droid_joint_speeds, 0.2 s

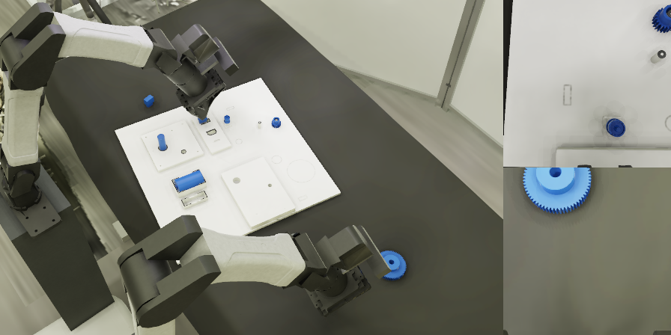R joints -15 96 55 -22 0 0, 336 -335 28, 45 -12 -88, -25 -97 0, 29. L joints -10 109 76 -29 1 2, 416 179 45, 46 -10 -88, -21 -98 0, 7. Camera -62 -598 1098, 37 45 -81, 78 -63 0

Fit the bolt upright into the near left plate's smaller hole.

[0.00, 0.00, 0.00, 0.00, 0.00, 0.00, 0.62, 0.01, 0.02, 0.01, -0.01, 0.01, 0.01, 1.00]
